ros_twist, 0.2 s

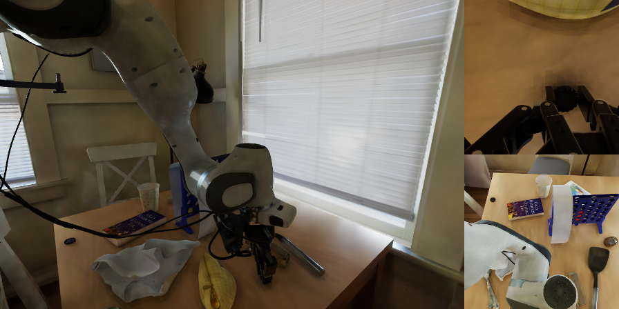R 602 -210 21, 9 -6 -99, 51 86 0, 31. Camera 181 -517 461, 69 69 -23, 70 -71 -1

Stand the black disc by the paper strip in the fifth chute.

twist: {linear: {x: 0.025, y: 0.052, z: 0.228}, angular: {x: 0.20, y: 0.00, z: -0.24}}
gripper: {position: 0.000}
